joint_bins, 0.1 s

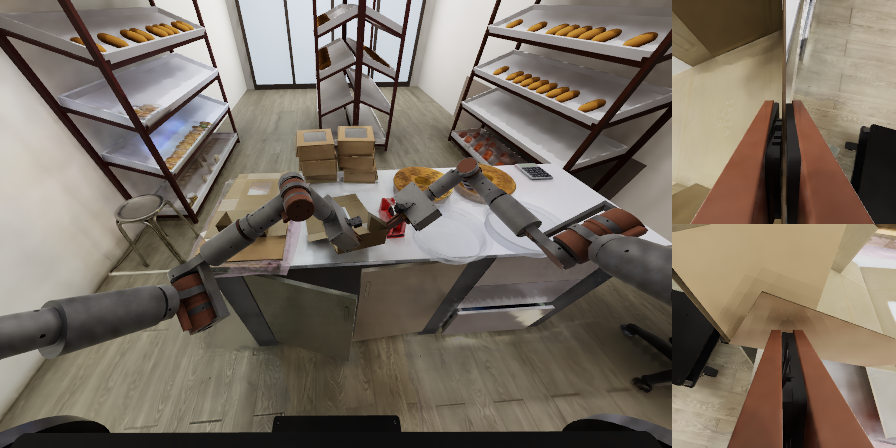R joints -33 64 59 -44 92 94 -90, 691 -179 149, -21 74 -64, 96 27 0, 0. L joints -133 -101 138 -86 -29 84 2, 615 -59 167, 19 -54 -82, -96 -28 -3, 2. Torso joints 542. Base. Camera 154 -1 684, 71 0 -70, 0 -100 0

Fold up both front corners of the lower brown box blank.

130 125 126 116 127 131 142 0 128 128 128 128 128 128 128 0 128 128 128 128
